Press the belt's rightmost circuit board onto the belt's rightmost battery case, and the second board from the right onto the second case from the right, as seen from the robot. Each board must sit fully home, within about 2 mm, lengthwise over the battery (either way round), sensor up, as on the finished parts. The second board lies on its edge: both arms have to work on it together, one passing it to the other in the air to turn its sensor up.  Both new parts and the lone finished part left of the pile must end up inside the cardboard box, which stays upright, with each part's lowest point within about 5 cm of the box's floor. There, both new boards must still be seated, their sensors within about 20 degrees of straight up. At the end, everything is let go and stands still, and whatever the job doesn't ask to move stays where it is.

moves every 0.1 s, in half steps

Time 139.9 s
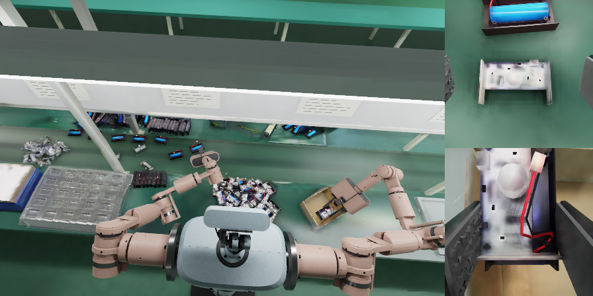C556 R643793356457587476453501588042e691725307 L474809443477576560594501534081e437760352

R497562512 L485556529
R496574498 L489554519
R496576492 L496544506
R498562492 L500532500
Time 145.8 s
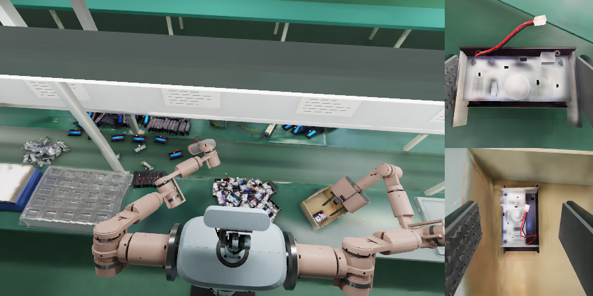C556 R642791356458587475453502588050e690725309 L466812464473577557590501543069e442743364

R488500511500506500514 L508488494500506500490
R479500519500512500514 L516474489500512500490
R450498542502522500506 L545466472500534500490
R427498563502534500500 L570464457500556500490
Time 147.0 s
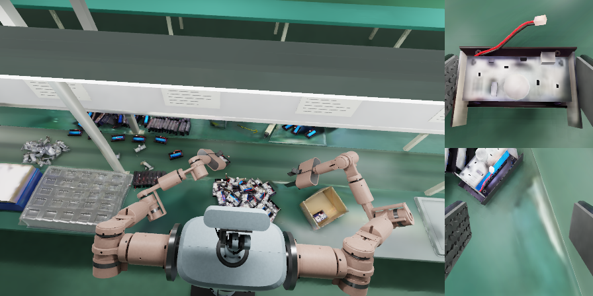C556 R597791396454588514534502594064e671741329 L509810437542578548573503432069e419760355

R386496591504546500500 L529550479498518498490
R388494591504546500500 L508532494e515518481
R398494581504540502500 L502514498e519518481
R407494572504536502500 L504506496
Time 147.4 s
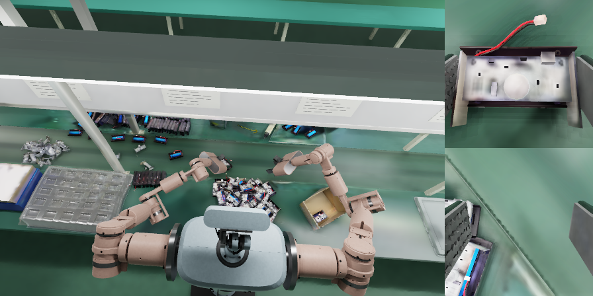C556 R574790417463587533567501574064e650747343 L512818435546577544568501426069e422763352

R434496549502526500500
R455496530502514500500
R479498515
R492498504
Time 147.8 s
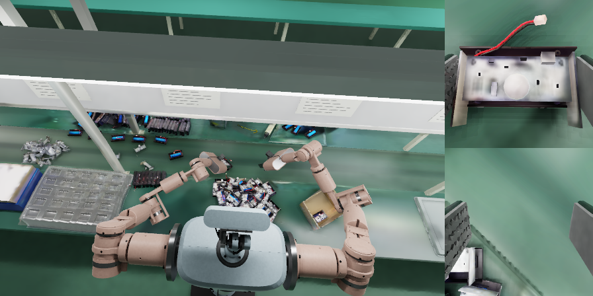C556 R566790423467587537574500567064e640747348 L512818435546577544568501426070e422763352

hold
hold
hold
R486502503 L500500500500500500514
R472504505 L498500500500500500512
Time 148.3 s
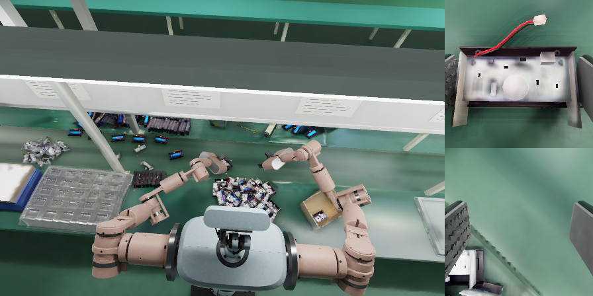C556 R565790423467587537574500567064e639747348 L512818435546577544568501426072e422763352

R438506511 L500486500500500500508
R411508516 L500470502
R381512521 L486444503498502502500
R367516524 L472424505e487482519
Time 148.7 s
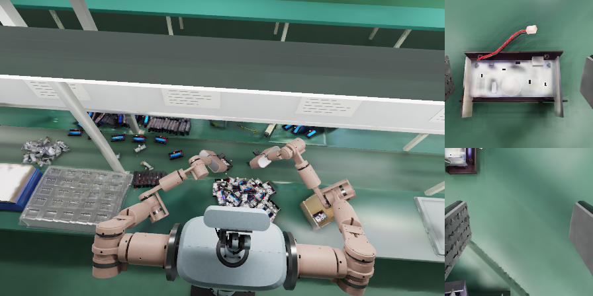C556 R546793427467587537575500567064e622747352 L511811434546578542567501425082e420760354

R361522522 L429428515500508502500e453478520
R361526520 L395444519498514504500
R383538515 L365464526496516506500
R404548512 L359472526494518506500
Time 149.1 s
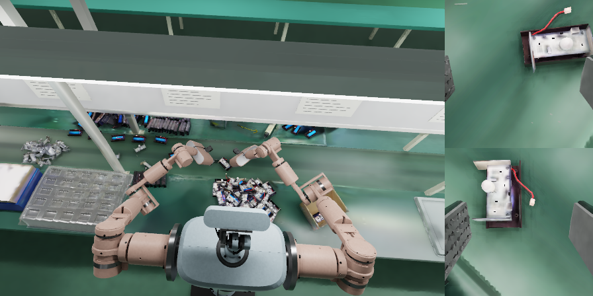C556 R521800432467587537574500567064e601744354 L491800437548581535557501418082e406754358

R446546506 L353480527494516506500
R474536499 L355484529496516506500e426460505
R492518500 L355490527496516506500e440464503
R498506500 L359492524494514506500
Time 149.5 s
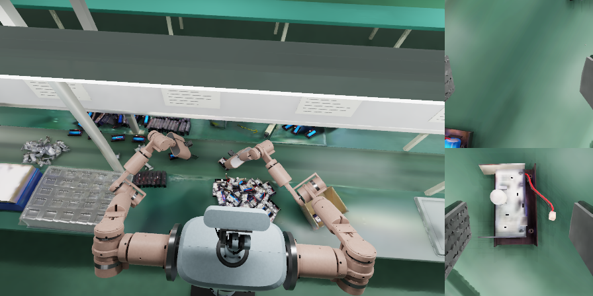C556 R517806432467587537574500567064e595744353 L461799442548584525544502410082e391745360

L357498525494514506500
L357502527494516506500
L379516522494512504500
L401526519496506502500e501470514
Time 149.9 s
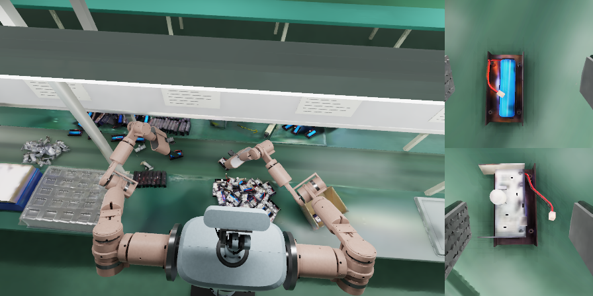C556 R517806432467587537574500567064e595744353 L434801446546587517534501406082e384735363

L442530511e508492508
L476528505
L494514502
L498504500
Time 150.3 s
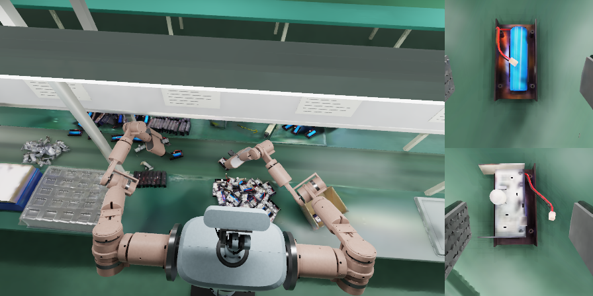C556 R517806432467587537574500567064e595744353 L429806447546587516534500406082e385734364

hold
hold
R494510502 L502510504500502500484
R490522506500498500500 L506522506500502500484
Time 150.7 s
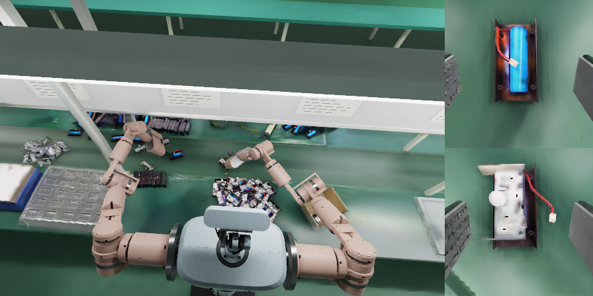C556 R516807433467587537574499567064e594744353 L429807447546587516533500405073e385734364

R482538511 L512544505500500500493
R477552515 L516558507
R484548507 L510552504
R492538500 L506540502
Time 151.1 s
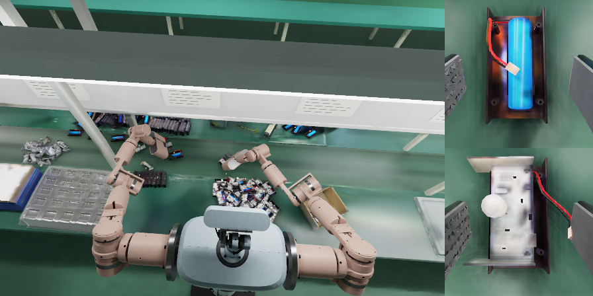C556 R513817435467587537574499568064e589743352 L431817448546587516532500405066e391736365

R498528500 L502530500
R500526498 L502524500
R500514498 L500512500
R500504498
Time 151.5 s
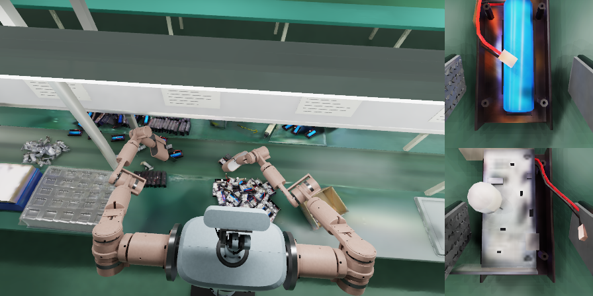C556 R513821435467587537574499568064e588743352 L431822448546587515533499405066e392736366

Re500492504
Re500492506
hold
hold
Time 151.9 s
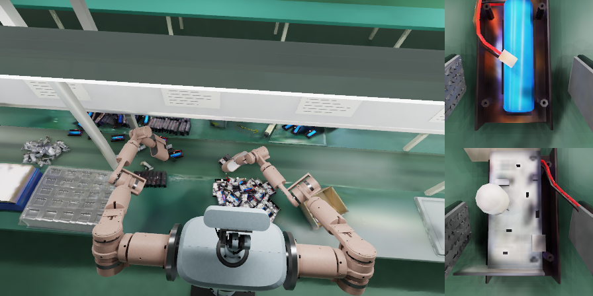C556 R513821435466587537573500568064e588743352 L431822448546587515533499405066e392736366

hold
R500500500500498500460 L500500500500500500460
R500500500500498500460 L500500500500500500460
R500500500500500500460 L502500502500500500460
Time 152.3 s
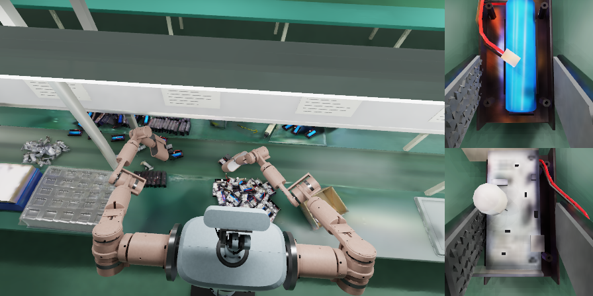C556 R513821435466587536573500568042e588743352 L431822448546587516533500405042e393736366

R500500500500500500460 L500500500500500500460
R500500500500500500460 L500500500500500500460
L500500500500500500460
hold
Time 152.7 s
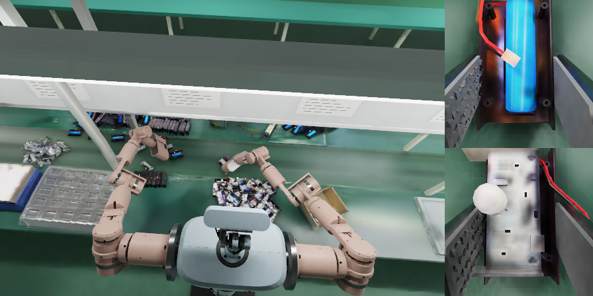C556 R513821435466587536573500568042e589743352 L431821448546587516532500405042e392736366

hold
R502484500 L502488500
R504470500 L506472498
R530444493498490502490 L538460492500498500490
R555426483496482502490 L568452489
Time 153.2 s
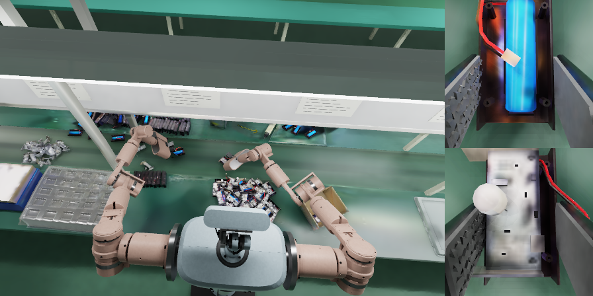C556 R516812433464587534569501572042e595743353 L436814448546587517535500406042e391738364

R597428476496474504490 L605466479502498502490
R619436465494468506490 L627478476502496502490
R636452458494470506490 L639492470502498500490
R634458454496470508490 L639494472500496500490e576544495
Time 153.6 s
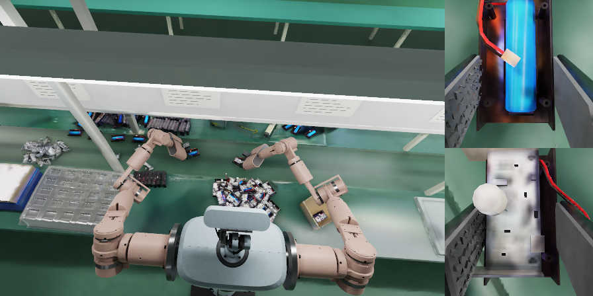C556 R538799425453586521550506586042e620744354 L461810443545587519539500408042e398745363

R636468448496468506490 L641500472500496500490e590540494
R636472444496468506490 L647502473500496498490
R635476440498468506490 L645506471502496498490
R635480438498468504490 L645508473502496500490
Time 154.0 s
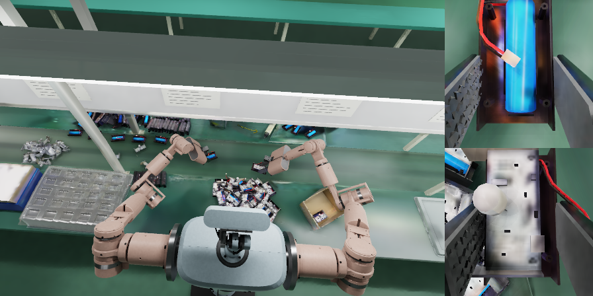C556 R561793414446584509529509595042e640744350 L486811439544587521543500410042e413750362

R631484434500468502490e584496460 L641518472500496500490
R629484432500466502490e578496458 L637524474
R627490426502466502490 L599536479500498500490
R627490424504466502490 L567544485
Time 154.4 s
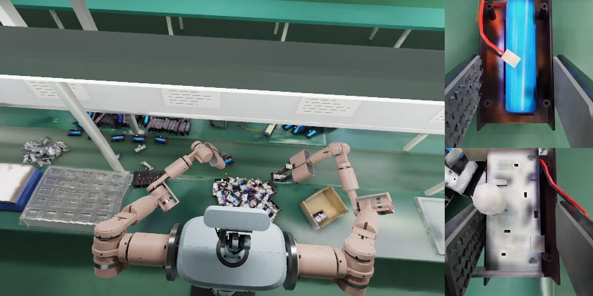C556 R587790400444583495503507600042e657742342 L512816435544587523545500411042e432751361

R624494420504466498490 L532538493
R624496418504466496490 L512526495
R620496414506464496490 L504512498
R618500411506464494490 Le484492511
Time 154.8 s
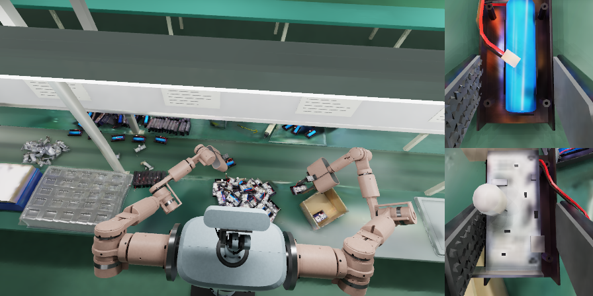C556 R611788383448584484475503597042e672737331 L515822434543587523546500411042e435752360

R604504415506468494490 Le481488513
R592504420506470494490e547484444
R563504441504480494490e530492461
R540506462500488496490
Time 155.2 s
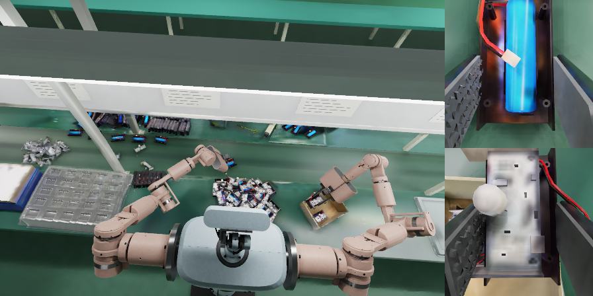C556 R630789366457587477454501589042e681733320 L516822434544587523546500411042e433750361

R517504483
R504502496 Le490494506
R500500500 Le490494506
hold
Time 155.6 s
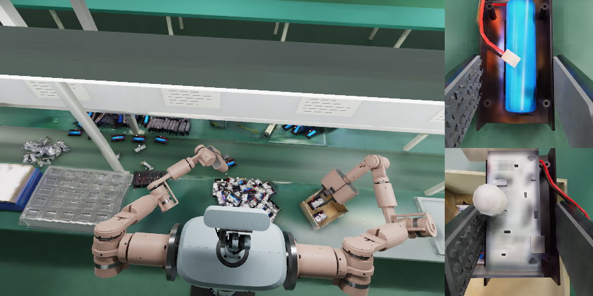C556 R631789365457587476452501588042e682733320 L516822433544587523546500411042e432750362

hold
hold
R512510505500502500490 L500500500500500500540
R525520511 L498500500500500500540
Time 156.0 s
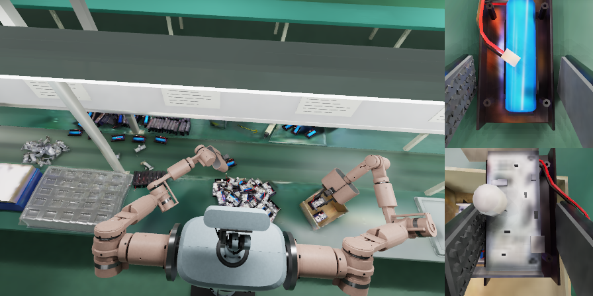C556 R632789365457587476452501588042e682733320 L516822433544587523546500411052e432750362

R521544513498504500490 L498484500500500500530
R509566514 L498468500
R498576506 L468446499500496500500
R492576500 L436432497498494502500
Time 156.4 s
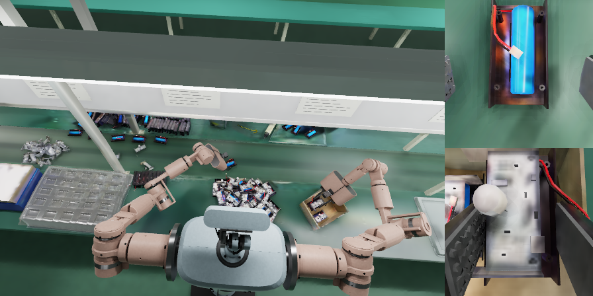C556 R635801368456587476454501589042e680737320 L514816433544587523547500411081e429749363

R494562498 L396440497496490506500
R498548498 L370452496494488508500
R500534500 L356464495494486508500
R498526500 L354468495494486508500
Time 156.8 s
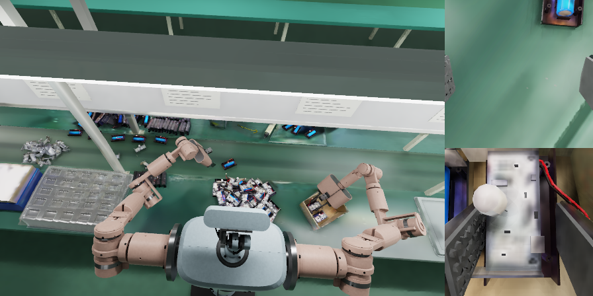C556 R635812368456587476454501589042e678741319 L486804432537590523555499416081e410748363

R498514500 L352470495494486508500
R500506498 L352474493494484508500e423502479
L352476493494484508500e431502477
L355478491492486508500
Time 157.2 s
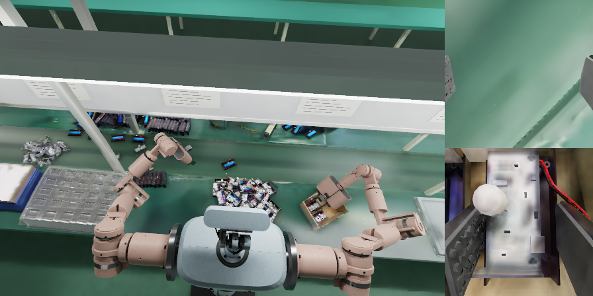C556 R634813368456587476454501589042e678741319 L457799430529593522563499423081e394748360

L353480491492486508500
L352480493494484508500
L352482493494484508500
L352484493494486508500e443486473
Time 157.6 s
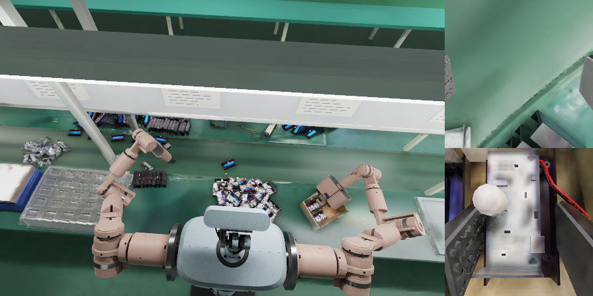C556 R634813368456587476454501589042e678741319 L427794428521596520571499429081e379743355

L351488491494486508500e449490472
L353494491492484506500
L373506492494486506500
L392518493496490506500
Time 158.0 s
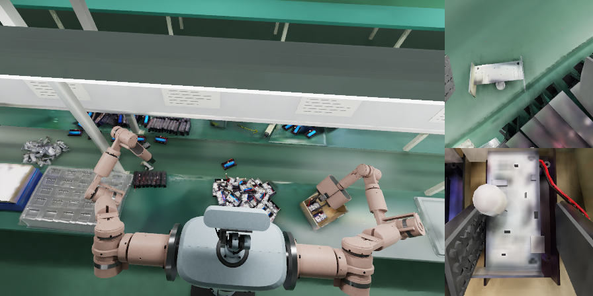C556 R634813368456587476454501589042e678741319 L399794427515597518577500436081e369741350

L436526495498494502500
L470528495
L490518498
L496506498e508508500
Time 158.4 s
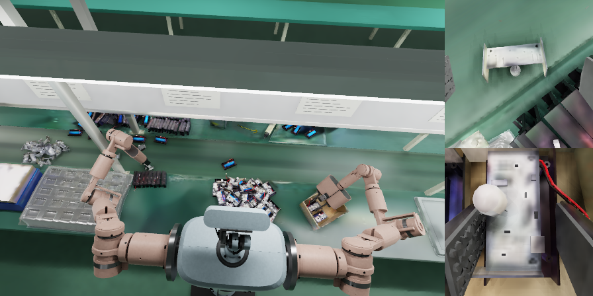C556 R634813368456587476454501589042e678741319 L393799426514597518578500437081e366741347

Le508506504
hold
hold
hold
R500500500500500502514 L500510498494496506500
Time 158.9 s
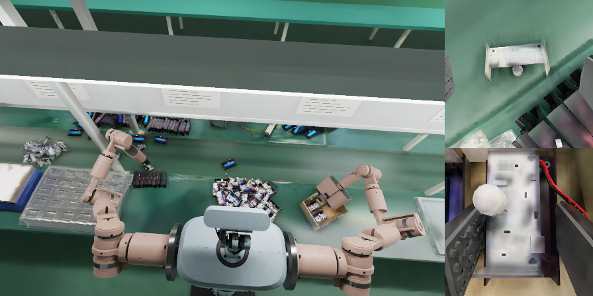C556 R634813368456587476454501589043e678741319 L393799426513598517579500438081e368742348

R498500500500500502508 L498520496488492509500
R500486500 L498534494481488513500
R500474500500500500495 L496548494477484517500
R500450502 L500554498486490511500
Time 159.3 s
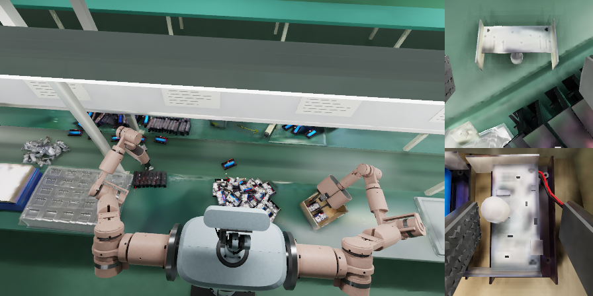C556 R634810367456586475454502589050e678740319 L392807425503600505584500445081e374741353

R500432502 L504554500
R500416502 L502546500
R502410502 L500538498
R502432504 L500528500
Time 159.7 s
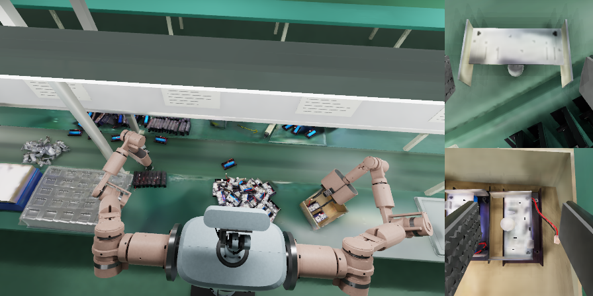C556 R634794368456586476454502589050e681735320 L392815425502600505584501446081e376743353

R500456504 L500522498
R500478502 L500512500
R500492502 L500504500
hold
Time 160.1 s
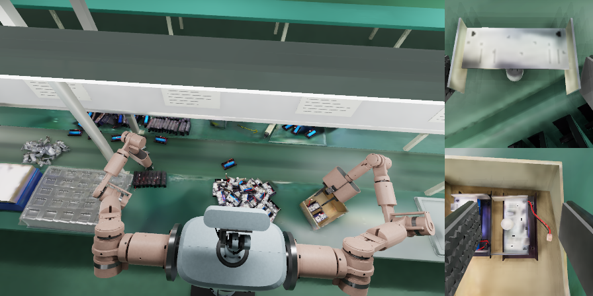C556 R634790368456587476454501589050e681733321 L391818425502600505584500447081e376744353

hold
hold
R484496505500502504532 L502500500500500500460
R470492511502502508532 L502500500500500500460
R433486525507504520512 L500500500500500500460
